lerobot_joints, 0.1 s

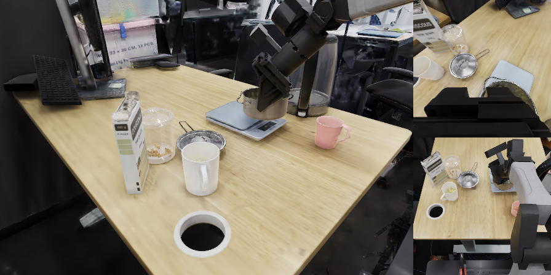R joints -1 113 92 -34 -25 -29, 480 41 99, 54 41 -74, 59 -81 -1, 6. Camera 131 534 348, 65 -58 -49, -67 -74 -2
{"j1.pos": -1.2, "j2.pos": 112.5, "j3.pos": 92.0, "j4.pos": -33.8, "j5.pos": -24.6, "j6.pos": -28.9, "grip.pos": 8}

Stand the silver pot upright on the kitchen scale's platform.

{"j1.pos": -2.5, "j2.pos": 115.8, "j3.pos": 98.4, "j4.pos": -36.4, "j5.pos": -26.9, "j6.pos": -31.5, "grip.pos": 0}
